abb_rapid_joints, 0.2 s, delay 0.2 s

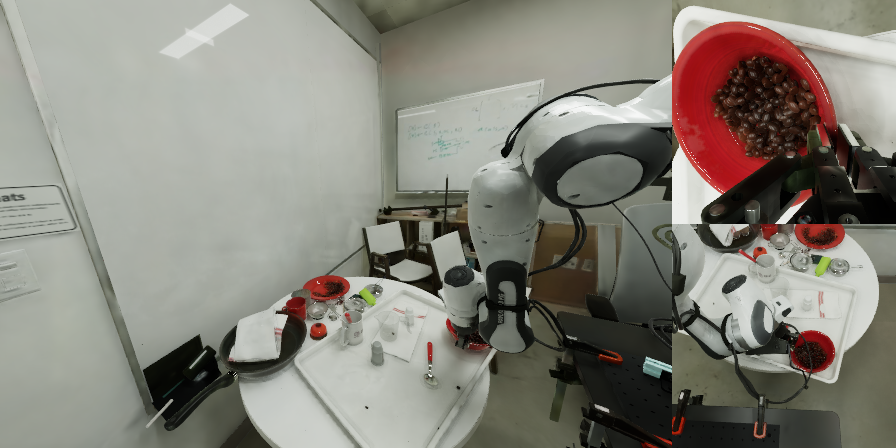R joints 23 58 -31 -133 0 181 15, 414 -193 58, -7 -44 -90, 14 88 -44, 7. Camera 403 562 654, 53 -81 -24, -84 -53 -7
MoveAbsJ [23.1,58.1,-30.8,-133.0,-0.5,180.7,14.7], vmax, fine, tool0;
g_MoveTo 7.4;

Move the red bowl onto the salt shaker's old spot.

MoveAbsJ [25.3,53.1,-32.6,-136.0,-0.9,178.2,13.8], vmax, fine, tool0;
g_MoveTo 0.1;
